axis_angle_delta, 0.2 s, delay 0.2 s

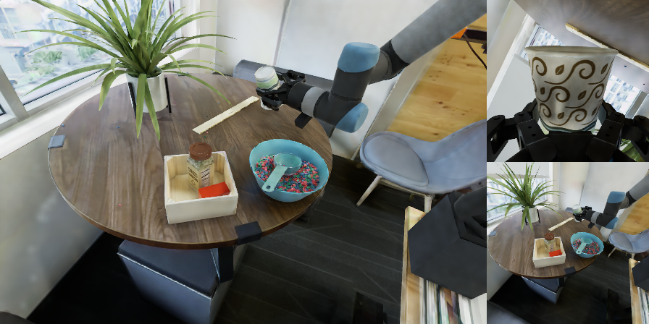R 621 -162 103, 92 -38 -9, 30 83 -47, 68. Camera 423 523 403, 24 -70 -67, -90 -42 11

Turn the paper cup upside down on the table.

position: 0.0 0.0 -0.8; rotation: 0.92 -0.38 -0.09 29.2; gripper: 6.8
